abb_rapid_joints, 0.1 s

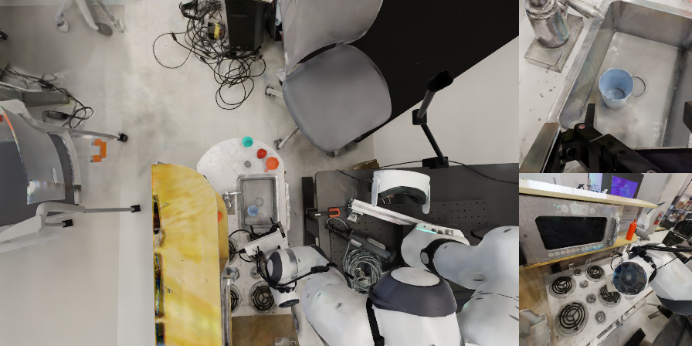R joints 8 54 -6 -111 -87 146 -25, 561 -70 59, 25 -62 -75, -92 -38 1, 84. Camera 565 -215 1078, 0 -6 -100, -100 0 0
MoveAbsJ [8.0,53.5,-6.0,-111.1,-87.3,145.8,-24.9], vmax, fine, tool0;
g_MoveTo 83.7;

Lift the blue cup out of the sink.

MoveAbsJ [6.9,55.5,-5.6,-108.7,-87.1,147.7,-25.4], vmax, fine, tool0;
g_MoveTo 84.2;
